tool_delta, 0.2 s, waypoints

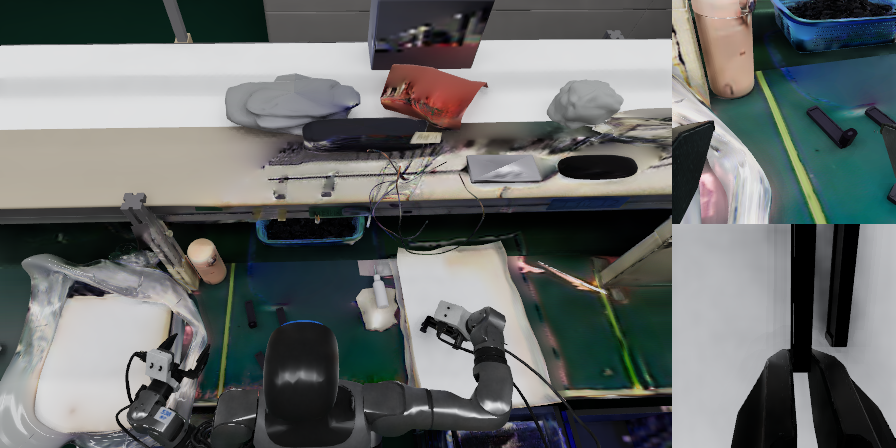R 312 1030 291, -19 98 10, 46 0 89, 7. L -318 952 248, 31 27 91, 95 -7 -30, 82. Camera 1101, 1 86 51, 100 -1 0

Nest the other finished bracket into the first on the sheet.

R500502498499501502493 L500500500
